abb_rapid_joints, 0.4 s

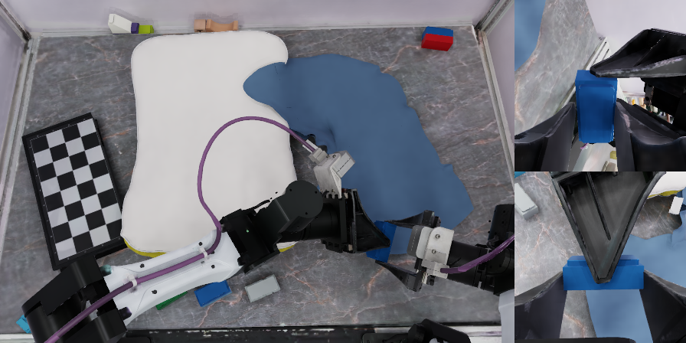R joints -22 55 47 -78 -67 -100, 179 -220 183, 36 85 -39, 93 -29 22, 63. L joints -61 108 71 17 20 -63, 189 -208 179, 13 -94 -31, -29 -33 90, 32. Camera 57 -14 884, 34 1 -94, -2 -100 -1
T_ROB_R: MoveAbsJ [-21.8,54.6,46.7,-78.4,-67.3,-100.0], vmax, fine, tool0;
T_ROB_R: g_MoveTo 63.3;
T_ROB_L: MoveAbsJ [-60.7,108.1,71.3,17.4,20.2,-62.9], vmax, fine, tool0;
T_ROB_L: g_MoveTo 31.7;

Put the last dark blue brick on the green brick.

T_ROB_R: g_MoveTo 28.3;
T_ROB_L: g_MoveTo 0.0;
